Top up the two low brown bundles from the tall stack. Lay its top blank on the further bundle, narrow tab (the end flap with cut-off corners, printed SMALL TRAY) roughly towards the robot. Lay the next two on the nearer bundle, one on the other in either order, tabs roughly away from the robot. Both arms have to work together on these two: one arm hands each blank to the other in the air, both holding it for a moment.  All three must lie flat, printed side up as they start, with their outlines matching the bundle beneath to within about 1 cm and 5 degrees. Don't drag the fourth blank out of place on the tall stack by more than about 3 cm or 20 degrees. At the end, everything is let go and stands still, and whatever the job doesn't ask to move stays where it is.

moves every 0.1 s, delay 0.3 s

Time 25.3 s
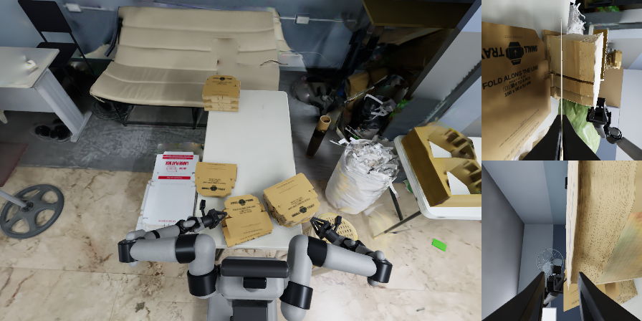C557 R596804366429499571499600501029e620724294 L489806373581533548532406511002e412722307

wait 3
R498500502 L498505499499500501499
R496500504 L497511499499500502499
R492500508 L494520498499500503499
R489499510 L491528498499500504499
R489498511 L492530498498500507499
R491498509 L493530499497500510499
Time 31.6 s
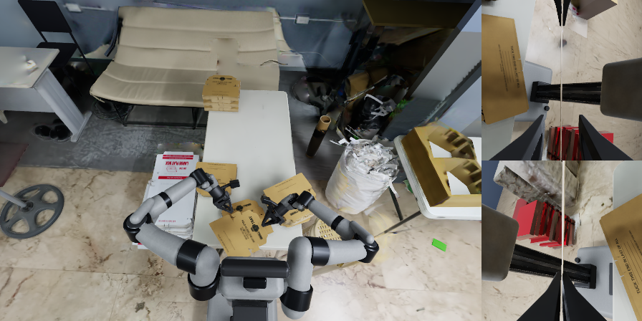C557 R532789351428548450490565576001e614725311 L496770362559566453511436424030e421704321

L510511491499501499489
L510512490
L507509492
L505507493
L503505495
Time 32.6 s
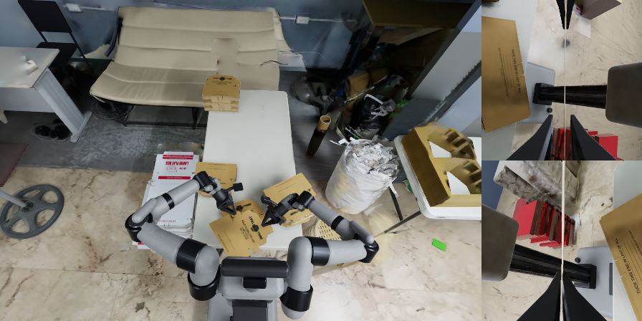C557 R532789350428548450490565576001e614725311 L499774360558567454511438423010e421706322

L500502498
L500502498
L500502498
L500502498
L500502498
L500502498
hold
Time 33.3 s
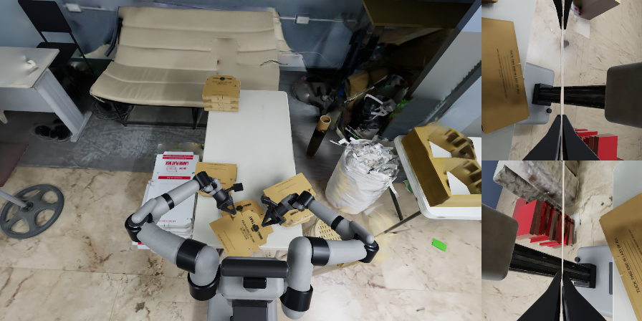C557 R532789350428548450490565576001e614725311 L500774360559567454510437423001e421706322

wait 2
R500500501500500501521
R500500501500500501521
R500500501501500500517
hold
R501502500 L500499502
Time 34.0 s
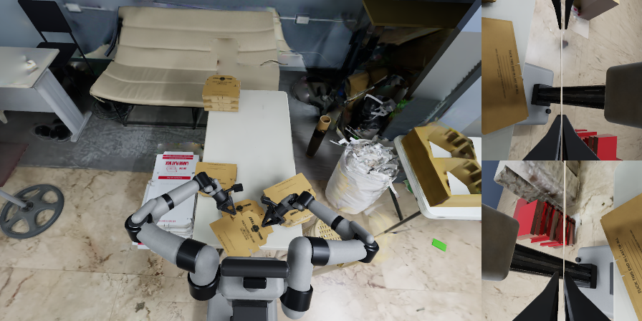C557 R532789350428547449490565575012e614725311 L500774359559566453510437423001e421706321

R501502500 L500499502
L500499502
R505498504
R510495507
R523491511500500500511 L494500501499498499499
R537489514500500500511 L489501500498495499499
R542493510500501499520 L479511492494486496499
R538496504500500499515 L471522485491478494499
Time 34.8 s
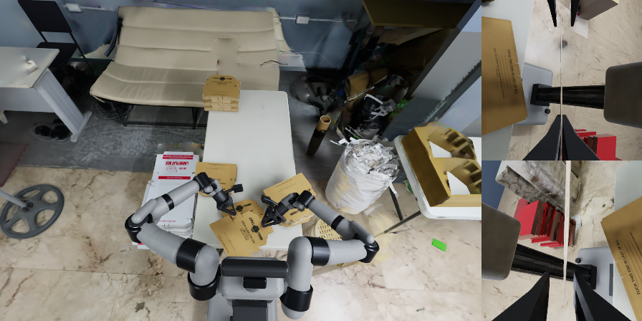C557 R533787351428547449488564576023e614724311 L500774359559566453510436423001e420706320

R526499500500500499514 L465534479488471493499
R518500501500501499506 L466538477486468492499
R508500500 L475534487486467492499
R504500500 L483529497486466492499
R502500500 L494522512488466492499
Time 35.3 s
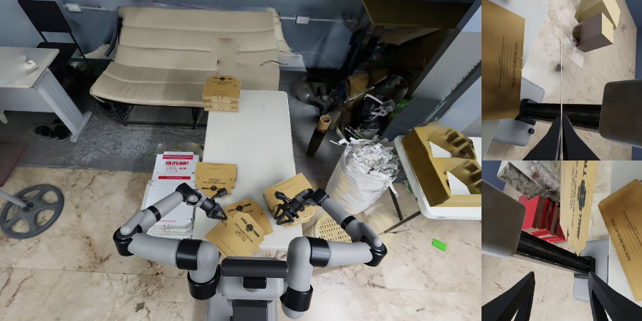C557 R548785354428547449489564576048e617718307 L488782355577555469527427437001e414706310

R502499500 L501518518487466492499
R502499500 L507515525487466492499
R502499500 L511513529488467492499
L512515526489471493499
L513516522490474493499
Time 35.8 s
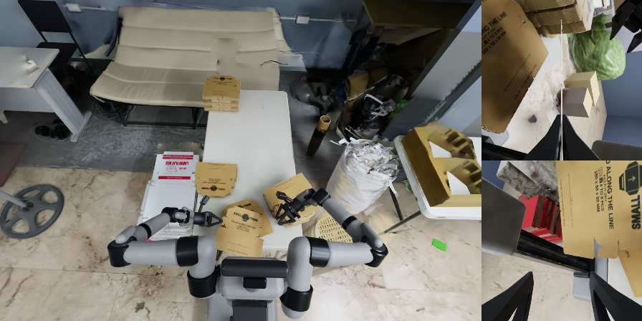C557 R549785354428548449489564576049e617718306 L484793359591539510540412477001e411710302

L510520513493482494499
L504524507495487496499
L500521502496493498499
L497518498497498500499
Re498495503 L498510498
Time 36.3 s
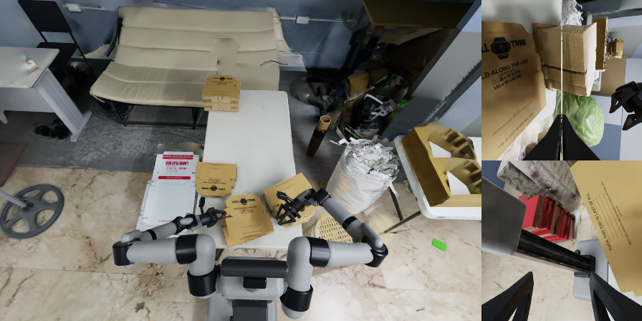C557 R550785354428548449489564576049e617717306 L488800371583534544534406507001e411717304

Re498495503 L500505498
L501502498
R497499502 L501501498
R498501499 L501502498
R498501499 L501502498
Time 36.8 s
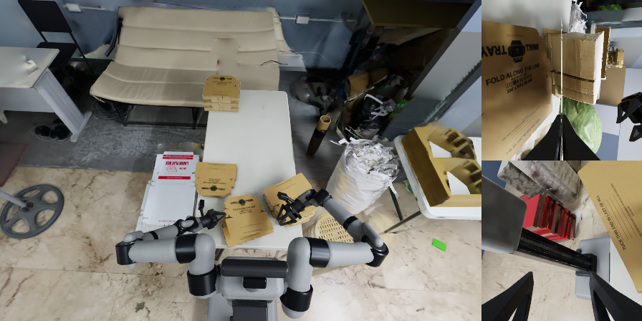C557 R551785354428548449490565576049e617716306 L487805372581535547534407511001e411721305

L501501498
hold
hold
hold
hold
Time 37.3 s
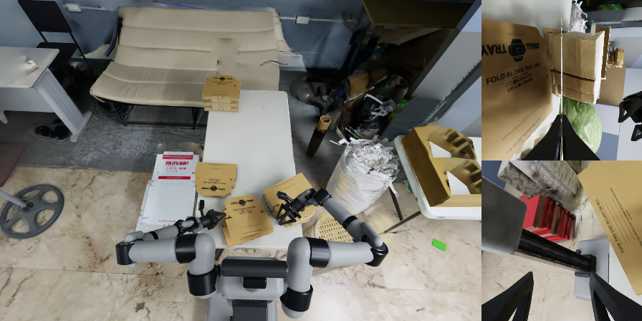C557 R550785354428547449489565576049e616716307 L487806371581535546534407511001e411721305

L498506499500500500508
L496511498
L494520496499500502500
L493525496
L492529498498499506500
L492530498497499510500
L493529499496500512500
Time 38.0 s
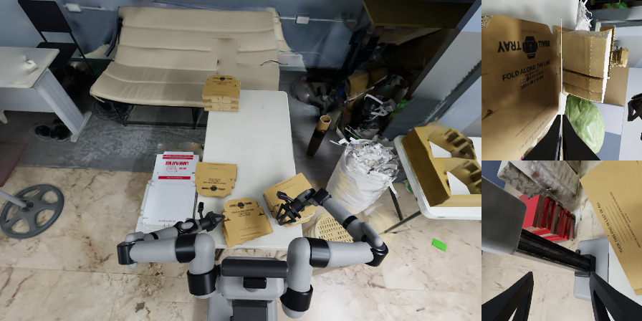C557 R550785354428548449489564576049e616716307 L485811370581537546535407512002e412724305

L493530500496500513508
L494527499497499510500
L496522499498499506508
L496516499499499503500
L496512499e500510497
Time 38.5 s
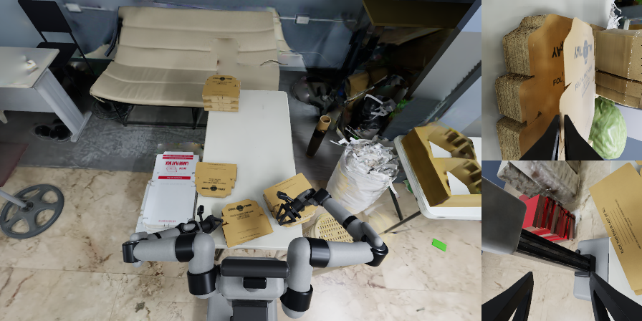C557 R550785354428548449489564576049e616716307 L483825369574551543549414517005e413729308

L496506500500499502514e499506496
L497503498499499501507
L494498496
L491497496
L483493490500500500509
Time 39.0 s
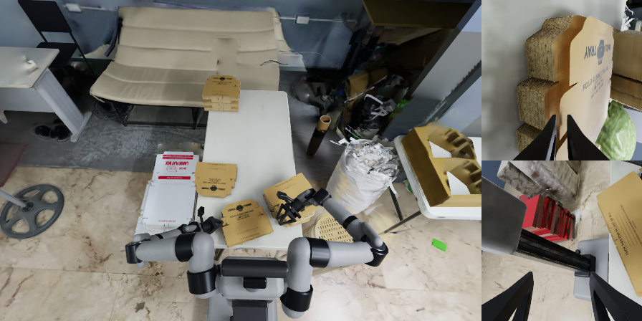C557 R550785354428548449489564576049e616716307 L482830369572554543552417518012e414733308

L477489485500500500509
L475480486500500501526
L478472490501500501521
L487472499502500500520
L491479503502500500510
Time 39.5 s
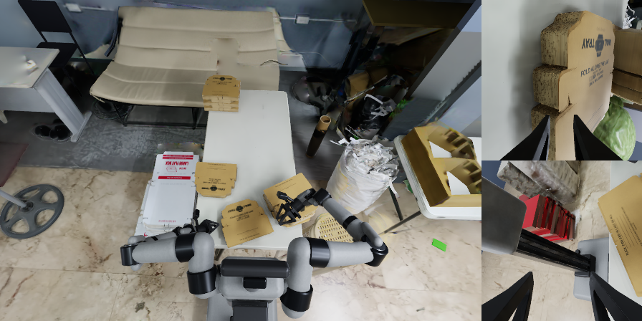C557 R550785354428548449489564576049e616716307 L475829363571556542553417520025e412728305

L496489502501500500506
L501492503
L501495504
L501495504
L501495504
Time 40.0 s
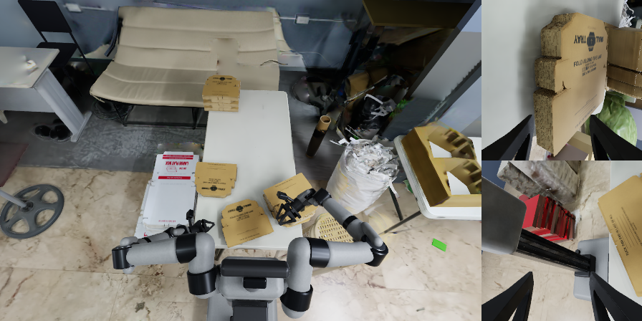C557 R550785354428548449489564576049e616716307 L469822361571556542554418519049e410720301

L501495504
L501496503
L501497502
hold
hold
hold
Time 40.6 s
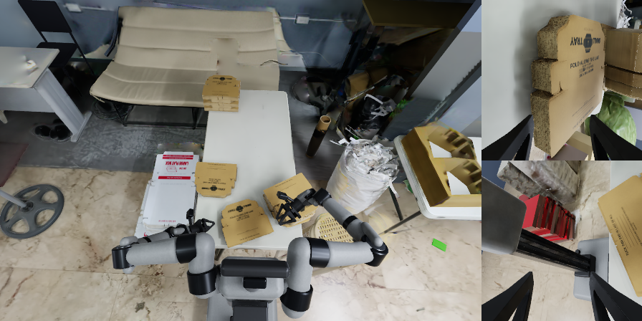C557 R550785354428548449489564576049e616716307 L469820362571556543553417518049e410719301

hold
R500502500502497500500
R500503500505494500500
R499512498510486500500
R497520496515480501500
R493528493518475501506
R492533491520472501506
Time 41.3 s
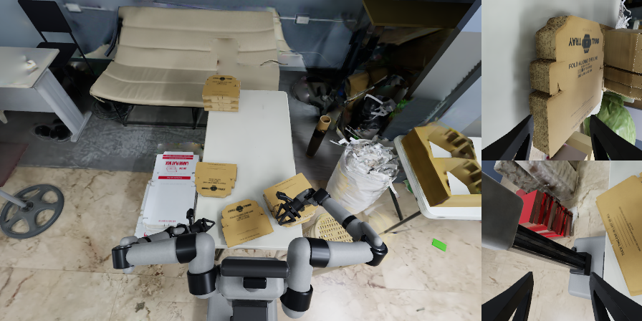C557 R550786355431551448485559579049e616717307 L470820362571555543553417518049e410719301

R491534491521470501507
R490533490520470501500
R490531491520470502505e492512510
R490529493520470502500e492509510
R493526497520470501505
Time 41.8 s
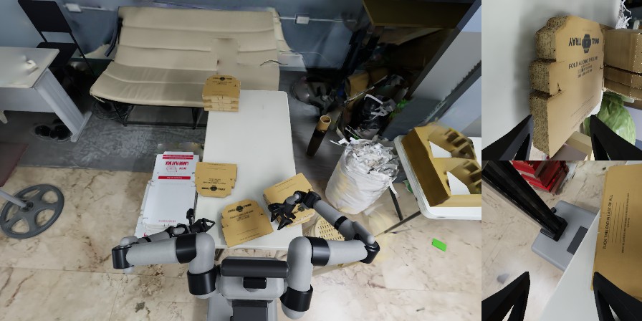C557 R548801354457571445448530580056e614725311 L470820362571555543553417518049e410719301

R493522502521470501500
R491522497520470502500
R491522494518469502500
R490521493517468501505
R491520496518469501505
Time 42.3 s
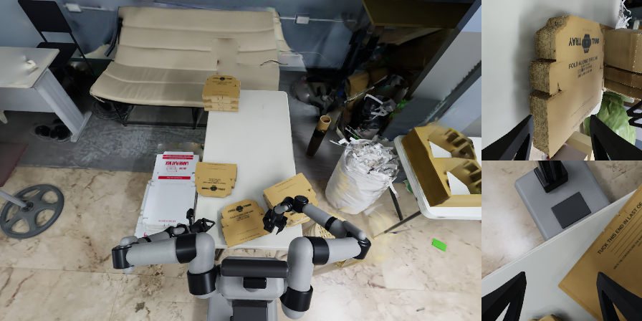C557 R545814352483589458412505547061e611731315 L470820362571555543553417518049e410719301

R490520495517469502505
R491521495517470501500
R492520495514476501500
R492518494511480502500e497509498
R495518497507487501500e496508500
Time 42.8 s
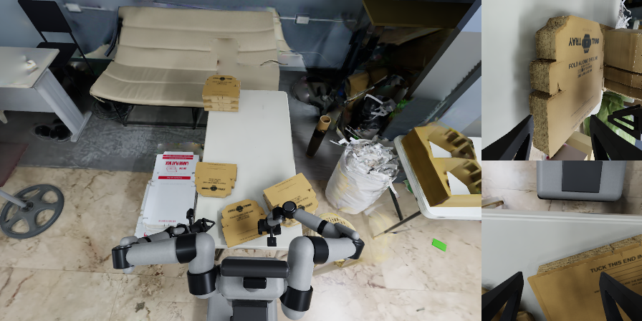C557 R542825351499599485400498493067e608738316 L470820362571555543553417518049e410719301

R497518498504492500500
R497515502503497500500
R499515498
R499508498
R499503500
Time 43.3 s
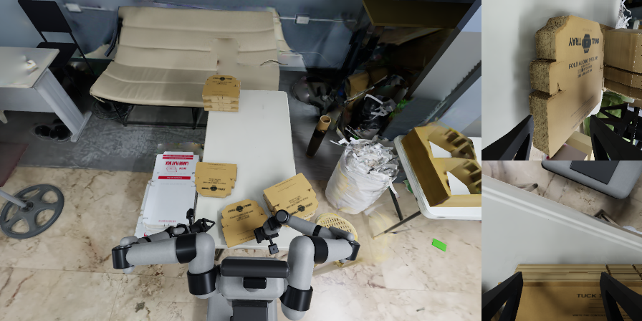C557 R539834350500600500406500467067e606743315 L470820362571555543553417518049e410719301

hold
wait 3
R499501502
R498501502
R496501503
R495500504
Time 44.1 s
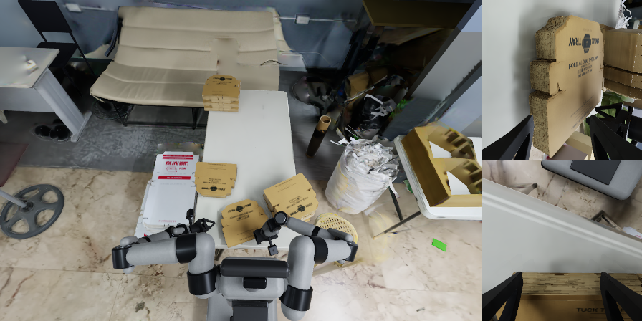C557 R539836349500600500406500467067e606745315 L470820362571555543553417518049e410719301

R495500504
R496499504
R498499504
R499499503
hold
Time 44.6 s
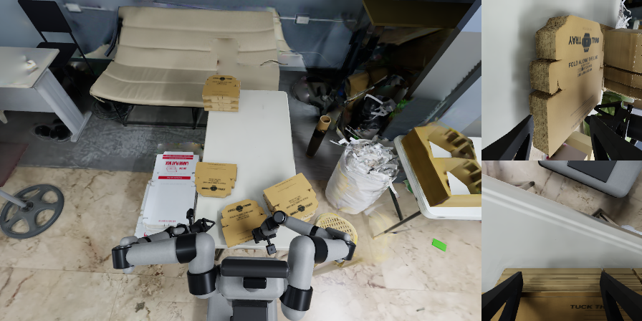C557 R536837350499600500406499467067e604746316 L470820362571555543553417518049e410719301

hold
R503499498
R504499495
R507492490
R511485486
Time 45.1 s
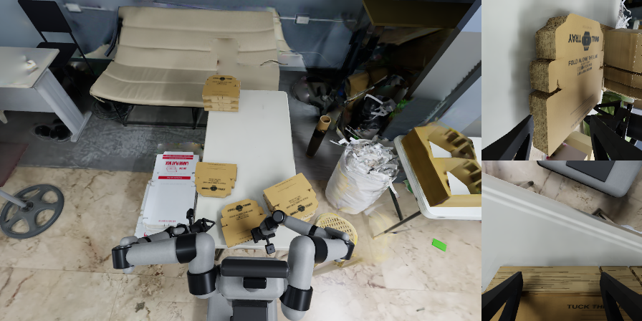C557 R535837351499600500406499467067e604746316 L470820362571555543553417518049e410719301

R513476486
R515469489
R514469492
R514472492
R512478494
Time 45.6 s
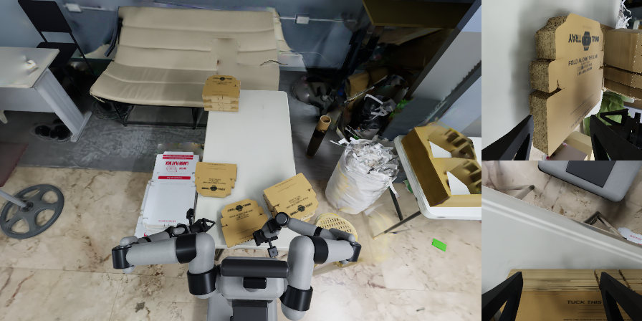C557 R538830345499600499406498466067e608741314 L470820362571555543553417518049e410719301

R509481495
R507489497
R505492498
R503497498e500490502
R502498499e499492502
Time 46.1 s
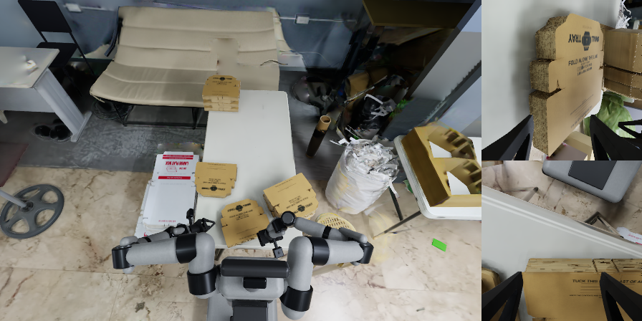C557 R542818342499600500406499466067e613730310 L470820362571555543553417518049e410719301

R501498502
R501499503
hold
hold
hold
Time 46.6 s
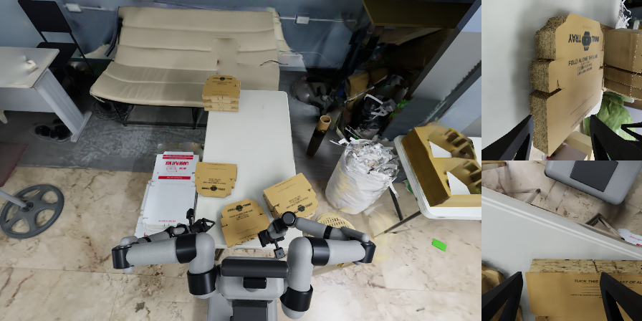C557 R543817341500600500406500466067e613727310 L470820362571555543553417518049e410719301

hold
hold
hold
hold
hold
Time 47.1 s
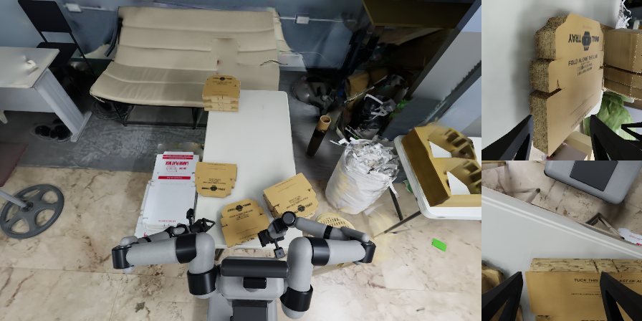C557 R543817341500600500406500466067e613727310 L470820362571555543553417518049e410719301

hold
hold
hold
hold
hold
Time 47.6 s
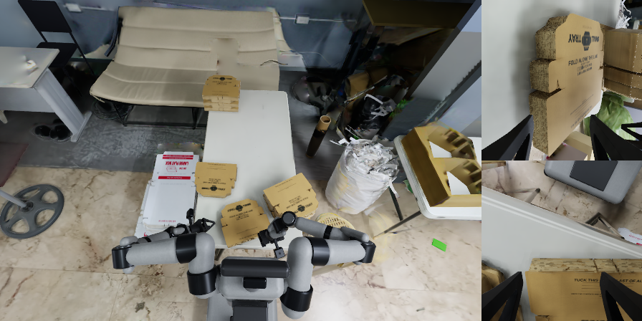C557 R543817341500600500406500466067e613727310 L470820362571555543553417518049e410719301

done
